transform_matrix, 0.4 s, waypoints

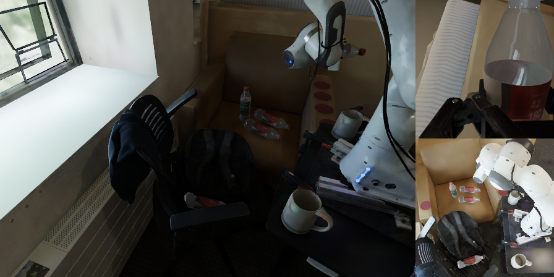R 238 -567 197, -43 -90 -5, -20 15 -97, 62. Camera 119 683 588, 43 -63 -65, -82 -57 1
matrix: -0.882 -0.200 -0.426 0.238 0.403 0.147 -0.903 -0.567 0.243 -0.969 -0.049 0.197; gripper: 0.062

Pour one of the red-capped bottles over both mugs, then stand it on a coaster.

matrix: -0.494 -0.862 -0.117 0.290 0.072 0.093 -0.993 -0.703 0.867 -0.499 0.016 0.141; gripper: 0.022
